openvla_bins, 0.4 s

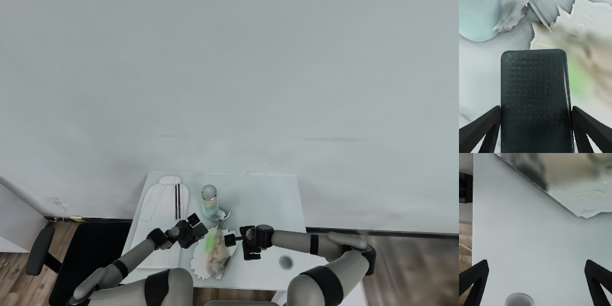R 74 408 1027, -16 68 72, -12 -74 67, 89. L -168 379 1121, 49 29 82, 58 60 -55, 64. Camera 1180, -3 -66 -75

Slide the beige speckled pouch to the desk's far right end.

45 142 143 122 95 130 252 79 77 165 127 131 131 65
